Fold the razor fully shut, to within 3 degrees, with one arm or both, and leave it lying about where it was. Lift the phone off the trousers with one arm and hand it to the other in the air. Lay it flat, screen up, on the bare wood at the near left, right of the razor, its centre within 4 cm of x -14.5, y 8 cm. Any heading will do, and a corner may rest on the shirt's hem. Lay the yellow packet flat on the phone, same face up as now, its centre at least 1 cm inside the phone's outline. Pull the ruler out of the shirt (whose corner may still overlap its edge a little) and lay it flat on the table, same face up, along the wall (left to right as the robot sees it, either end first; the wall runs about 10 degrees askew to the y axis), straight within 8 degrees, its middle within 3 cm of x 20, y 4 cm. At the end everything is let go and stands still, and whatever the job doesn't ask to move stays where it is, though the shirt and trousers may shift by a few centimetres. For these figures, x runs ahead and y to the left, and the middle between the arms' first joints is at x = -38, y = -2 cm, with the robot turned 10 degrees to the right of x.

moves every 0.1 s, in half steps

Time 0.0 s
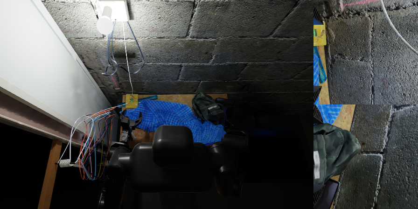C567 R595772364477556580596499528094e597762241 L457775360514526595599499485095e440753216

R504500502497496496500 L499504497
R508500506495492493500 L499506493497498501500
R516502513489486487491 L497516485493496501500e465482493
R520502518484480483491 L498518478492494498500e457478491
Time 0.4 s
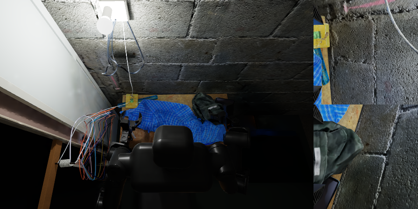C567 R597772365475562574593494536091e606758246 L456777359512529595599499488095e438751215

R524500522485476478485 L498526470489494499493
R524502522483474477489 L497530464487492500493
R525502520482474479486 L495536459483488498490e485474481
R527502521482476479490 L494538456483488498493e480472482
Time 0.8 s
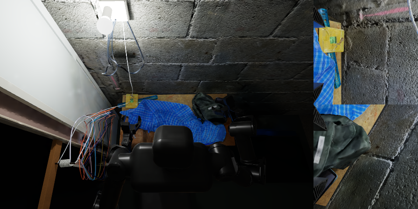C567 R602773369473575561583486554076e625746258 L454783352504538592600497496087e435746211

R529502522483476477486 L499540456482490499492
R527502521483474477490 L497540455482488499495
R527502521481474476487 L496538457483488498493e492478485
R529502522481476476490e548404559 L492538455483488498495e484476487
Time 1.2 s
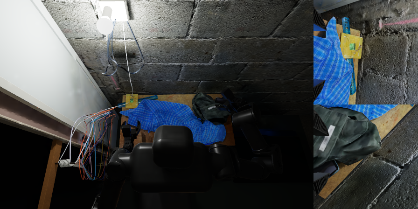C567 R607773374477586545568481571061e637729269 L452791343496549587600497506080e435742208

R529504522483476477488 L495538454483490498492
R532506521483476477491 L497540455483488498494
R529514518480474478493 L494540456483488498492
R529520518481474476500 L494538456483488498495e488486493
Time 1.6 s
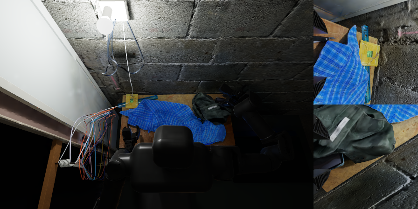C567 R611774377483593531552482584052e642714280 L451799335491558581599497514073e437740205

R526526519483476477500 L492538455482488499493e479486498
R517526518484478480500 L496538457484490500495
R510516512490486488500 L499526472489494499500
R510514510490488490500 L500524475492494498495e488494501
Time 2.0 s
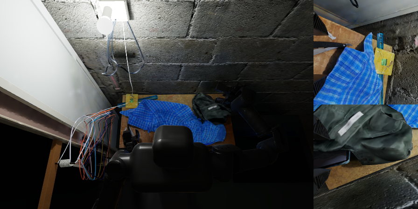C567 R615779380493598519536485592050e640716288 L449805328485566574598498521067e435738205

R517516511487484486500 L495524475491492500500e483494502
R510520512489484487500 L498524474489494499500
R508510506495492493500 L501514485494498499500
R506508506495494493500 L499510488496498500500
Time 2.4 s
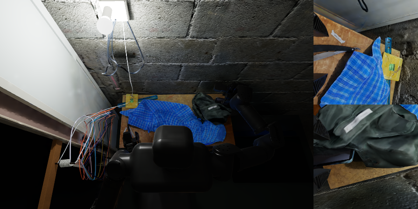C567 R618782382501599511525489596050e637718293 L449808324482570569597499526063e433737205

R510510507493490492500 L498512487e484496505
R505512507492490494500 L498512487496496500500e481496506
R509510505495494493500 L499512488
R506508506497494494500 L502508492496498498500
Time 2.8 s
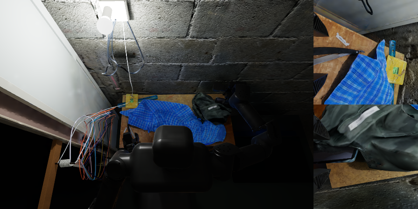C567 R620784383505600507518492598050e636719296 L448810321481572567596500528063e431737205

R506508506494492494500 L500508491
R506508506492492494500e495492518 L498508492496498500500
R504506505496496495500e498488512 L498506492e488498505
R503502504 Le486498504
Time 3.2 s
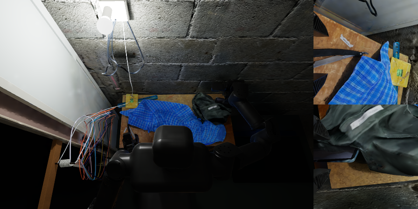C567 R621785384509600504514495599050e635718299 L448811320480573565596500529063e431737206

hold
hold
hold
R503506499 L498508508
R503514499 L493516517
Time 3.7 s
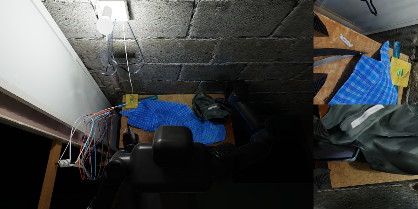C567 R621785385509600504514495599050e635718299 L448813321480573565596500529063e430738207

R503528499 L488526527
R502534501 L486530531
R498532499 L487526529500498500500
R499526497 L489522524
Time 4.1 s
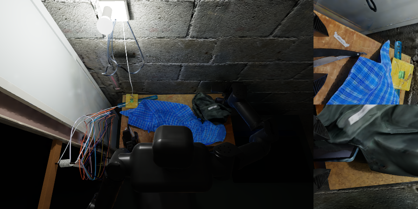C567 R622791385509600504514494599050e634720299 L446818326480573565596500529063e430743211

R499524497 L491518520
R500520500 L492516514
R498516499 L494514511
R498514499 L495512509e489508512
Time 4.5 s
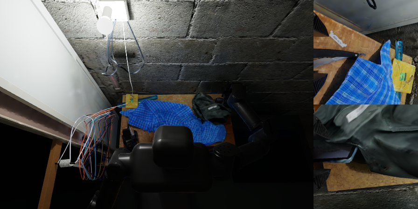C567 R622794385509600504514495599050e633721299 L444821329480573565596500529063e431746213

R498514499 L495508509e489506512
R498510499 L497504505
R498510499 L499506506
R498512499e501496503 L499508506
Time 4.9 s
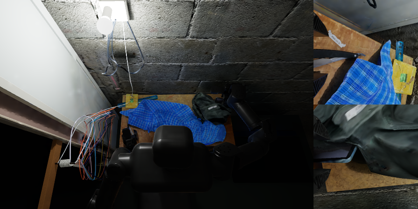C567 R622796385509600504514495599050e633722299 L444823330480573565596500529063e429747215

R496516498e501496503 L499508506
R503506499 L498504504
hold
hold
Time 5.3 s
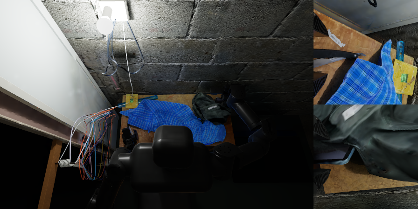C567 R622797385509600504514495599050e633721300 L444824331480573565596500529063e430748216

hold
hold
R498502495500500500460 L501496498502498501481
R499502488500500500460 L502494496502498501481
R497500485500500500460 L505496491498500499470
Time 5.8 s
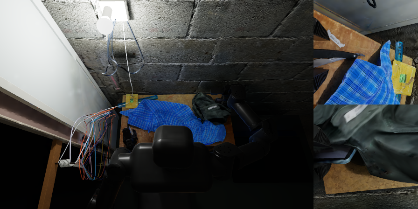C567 R622797384509600504514495599024e634721299 L444823330479573565595500530046e430748215

R495502484500500500474 L502494492500500500479
R494502486500498500477 L500494496500500500465
R494502486497498501478 L500496496500500500473
R494498490497500501478 L500498496500500500482
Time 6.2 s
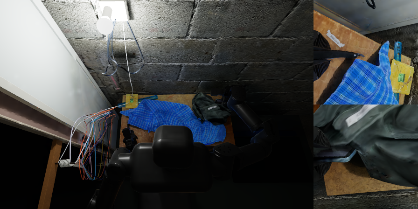C567 R622796382509599505514494599021e635720297 L444822330479573566595500530017e430747215

R493496492 L501502494497500501491
R494486494 L502502496497500501491
R495478497 L502502496498502499491
R496454500 Le490496502
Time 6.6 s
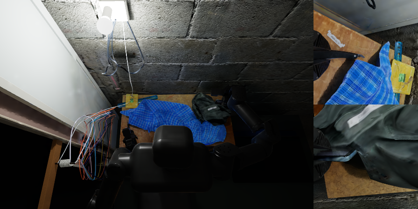C567 R622794380509600502514496599018e636718296 L444822330480573565595500530016e430747215

R496432503
R498420508507500504483 L501502498500500500526
R497420505508500506487 L501502498500500500526
R497430501506502506492 L501500498500500500521
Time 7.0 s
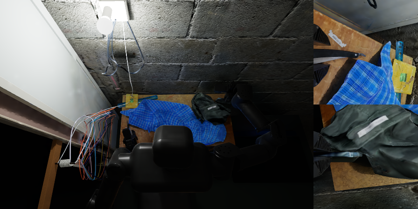C567 R622781380507600505515494599008e638713295 L444822329480573565596500530033e429747215

R485434494507502508492 L499496502500500500509
R474434489507502513492 L499492502
R474436489508502511492 L498490504
R461452484509504514492 L498486504
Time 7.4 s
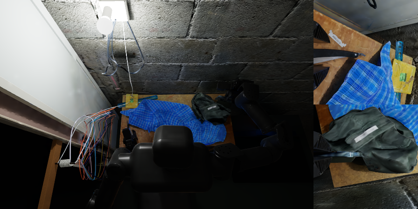C567 R617767377498600510519491598008e641708290 L444821329480574565596500530041e429746214

R444462477507504517492 L499482502
R440466472507504517492 L499478502
R465476486506502510492 L496486503
R461484488502502510492 L501482503
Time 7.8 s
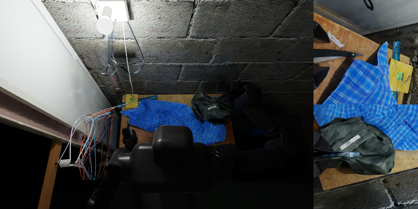C567 R607762373487598513523490597008e643704286 L444819329480574565596500530041e428746214

R440488481499504518492 L505476503504502502500
R427484479501502523492 L507470504
R430488483498504524492 L512472502505504498505
R431492486495506522492 L520470501508506498505
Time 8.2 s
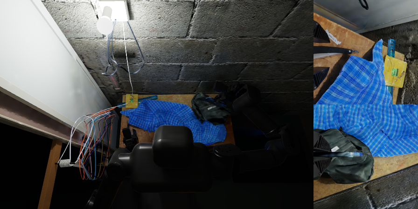C567 R593760369472595512529496596008e643704286 L446813330481572567596499528043e427744213

R426496485495504522492 L520472501509508500500
R425496487496504525492 L527474501510510498508
R428496486494504524492 L530474500510510498507
R430498487494504524492 L532474499510510498506
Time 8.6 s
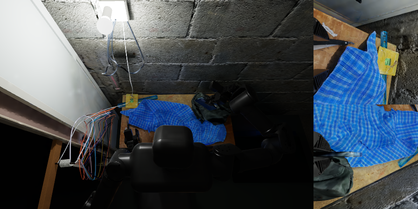C567 R578760366456589509532507594008e641709289 L451809330486567573598497521051e425740211

R428496486496506525492 L534474500513510498509
R428496486496506525492 L534474500513512498507
R426496485494504524492 L535478498510512498505
R427500484494504524492e479556509 L535476498510512498508
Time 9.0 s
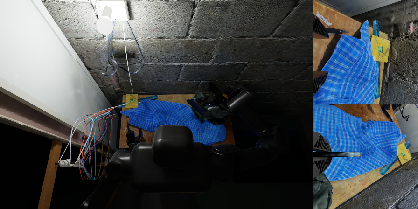C567 R565760364443582508535516593008e639715290 L457804330492561578599496514057e423738210

R427502484494506524492e477562506 L537474499513512498507
R425502483493506526492 L534474500513510498506
R430508483492506523492 L533480497510510498509
R431514481490506522492 L533480497510512498507
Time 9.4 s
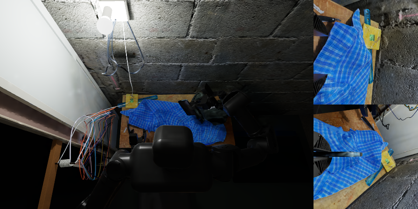C567 R549762360429570507536528589008e634728291 L465798330500554584600493504067e421736210

R430516478490506522492 L532480499510512498505
R456510485494502515492 L521488500507506499500
R456510485492502514492e485526494 L522488498507506499507
R442514485491506518492e477536492 L528482499510510498507
